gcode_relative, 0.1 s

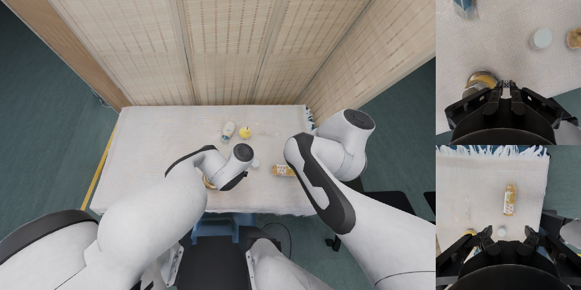R 430 -335 256, 0 1 -100, -100 -9 0, 78. L 382 -81 113, 0 1 -100, -32 -95 -1, 15. Camera 223 -11 875, 38 3 -92, 5 -100 -1

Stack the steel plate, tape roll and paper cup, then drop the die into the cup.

T1 G91 G1 X0.0 Y0.0 Z0.0 A0.0 B0.0 C0.0 S78.4
T2 G91 G1 X-2.1 Y14.7 Z0.5 A0.0 B0.0 C0.0 S0.0
